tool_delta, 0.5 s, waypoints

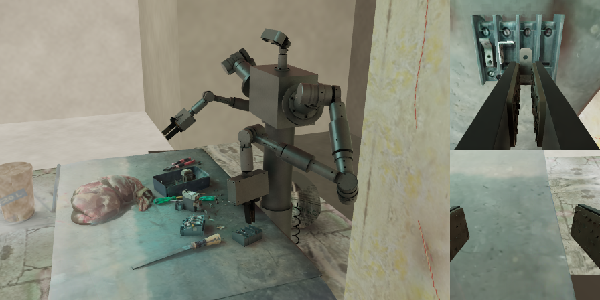R -301 724 2218, -75 61 -26, -32 2 95, 78. L 88 767 1397, 7 99 -9, 78 0 63, 8. Camera 846, 0 34 94, 100 0 0

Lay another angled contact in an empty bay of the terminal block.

L502502518500500500495
